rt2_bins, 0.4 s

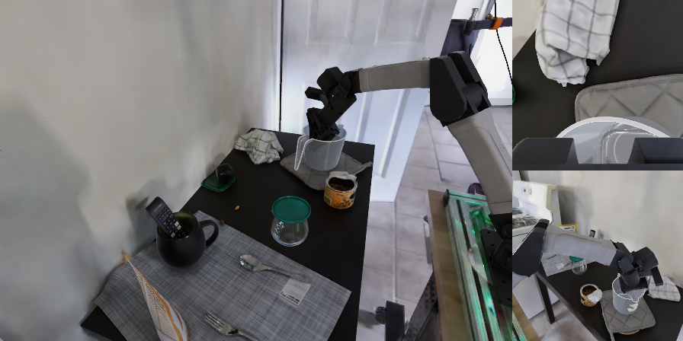R 477 -249 85, 55 -4 -84, -60 -71 -36, 14. Camera 317 551 558, 34 -75 -57, -92 -39 -3

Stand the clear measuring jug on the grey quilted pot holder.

0 128 128 128 127 128 128 208
